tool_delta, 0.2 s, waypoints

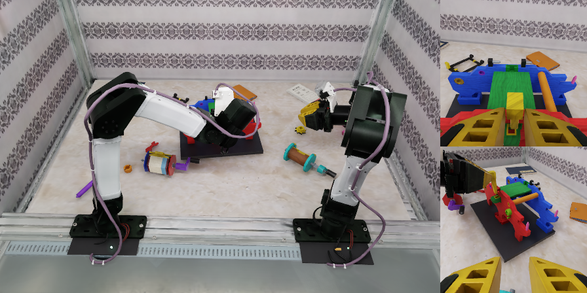R 245 631 805, -86 30 42, 44 -1 90, 21. L 6 654 848, -6 27 96, 100 -3 7, 12. Camera 820, 0 69 73, 100 0 0

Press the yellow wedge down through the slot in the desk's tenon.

R500500500500500500499 L501499503504501503488
